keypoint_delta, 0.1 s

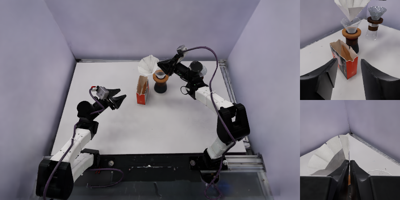R 52 636 602, -81 -15 56, 54 18 83, 1. L -144 701 460, 71 -13 69, 70 0 -72, 41. Camera 953, 0 86 51, 100 0 0

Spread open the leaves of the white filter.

R514487502536496548548507547 L499501500497501504503502497
